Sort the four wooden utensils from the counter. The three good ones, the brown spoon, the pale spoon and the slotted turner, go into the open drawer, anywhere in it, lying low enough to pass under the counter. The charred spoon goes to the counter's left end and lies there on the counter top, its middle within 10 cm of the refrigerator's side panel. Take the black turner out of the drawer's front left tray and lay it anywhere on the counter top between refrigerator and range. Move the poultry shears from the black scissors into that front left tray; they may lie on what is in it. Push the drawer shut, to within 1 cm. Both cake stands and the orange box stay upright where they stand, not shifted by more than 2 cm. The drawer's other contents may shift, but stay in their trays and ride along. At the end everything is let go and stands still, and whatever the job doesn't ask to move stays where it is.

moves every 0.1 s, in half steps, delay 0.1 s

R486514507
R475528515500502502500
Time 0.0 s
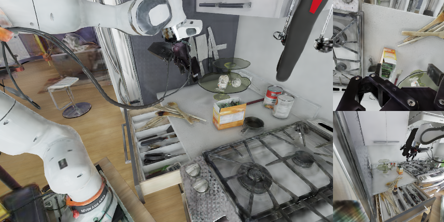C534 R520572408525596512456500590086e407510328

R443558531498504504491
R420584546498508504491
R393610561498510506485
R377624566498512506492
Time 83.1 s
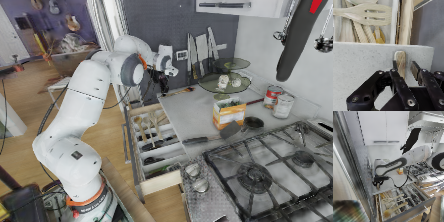C534 R483644511486598510467486593035e450549395

R506516502496502494500
R506508500
R506502498
R506498498
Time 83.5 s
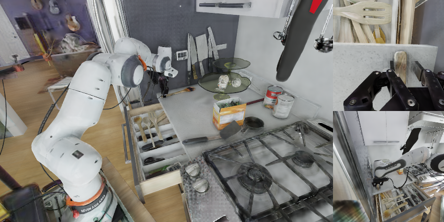C534 R483646511488599508469488594041e449550397

R504496496
R500498496
R498498496
R498498496
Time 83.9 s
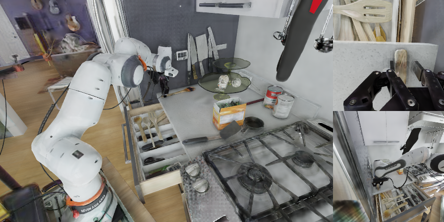C534 R484646511489599508469489594041e449551397

R498498496
hold
hold
hold
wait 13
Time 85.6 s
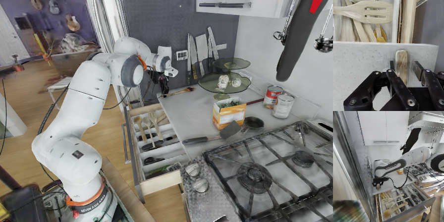C534 R483646511488599508469489594041e449550396

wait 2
R490484498
R480466497
R445448475
R414436452500502496500
R378454416498504492495
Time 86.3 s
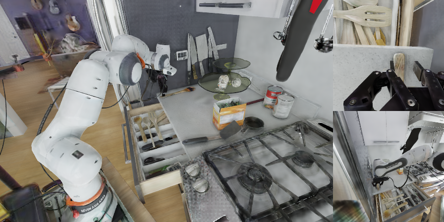C534 R479642510488599508467488594041e447546394

R355478391497508486495
R342500369499508482491
R341512357499508480494
R345514351499510480491
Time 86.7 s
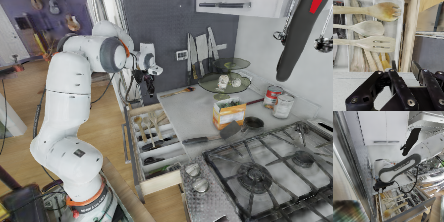C534 R458638498492600506466492594032e437531384

R349512353501510480495
R353508359503510480492
R354504365505510480495
R358516374505510482500
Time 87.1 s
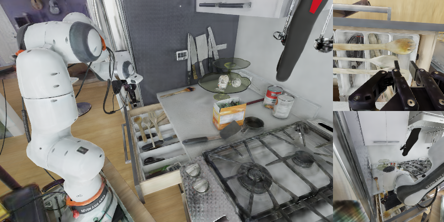C534 R433642476502600502467499594022e425519371

R362528382507510484500
R383564405507510486500
R402596426508510490500
R434628461508508496500
